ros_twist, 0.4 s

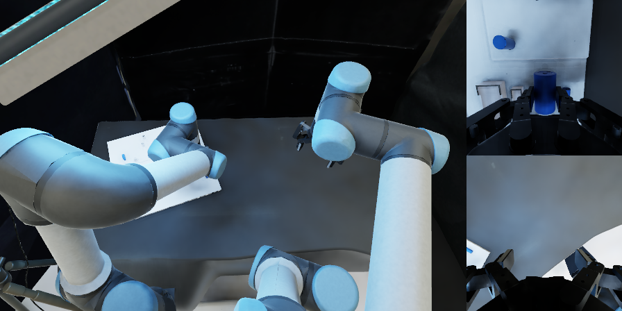R 335 -254 314, 1 1 -100, -66 -75 -1, 85. L 496 118 55, -1 0 -100, 26 -97 -1, 30. Camera -81 5 982, 54 -4 -84, -7 -100 0

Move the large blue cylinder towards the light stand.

right_twist: {linear: {x: 0.000, y: 0.000, z: 0.000}, angular: {x: 0.00, y: 0.00, z: 0.00}}
right_gripper: {position: 0.085}
left_twist: {linear: {x: -0.096, y: 0.158, z: 0.001}, angular: {x: -0.03, y: 0.10, z: 0.04}}
left_gripper: {position: 0.000}
